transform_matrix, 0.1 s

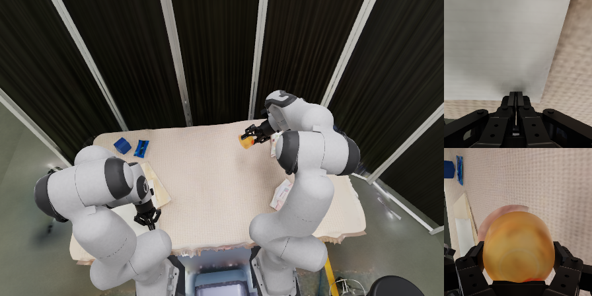R 534 -215 171, -1 74 -67, 0 -67 -74, 64. L 197 279 26, -55 -10 -83, 19 -98 -1, 2. Camera -193 -41 1203, 56 -3 -83, -10 -99 -3
right matrix: 1.000 0.002 -0.012 0.534 0.010 -0.669 0.743 -0.215 -0.006 -0.743 -0.669 0.171; gripper: 0.064
left matrix: 0.811 0.192 -0.553 0.197 0.162 -0.981 -0.103 0.279 -0.563 -0.007 -0.827 0.026; gripper: 0.002

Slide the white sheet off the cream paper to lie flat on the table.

right matrix: 1.000 0.002 -0.012 0.534 0.010 -0.670 0.743 -0.215 -0.007 -0.743 -0.670 0.171; gripper: 0.024
left matrix: 0.823 0.135 -0.552 0.195 0.112 -0.991 -0.076 0.287 -0.557 0.001 -0.831 0.049; gripper: 0.017
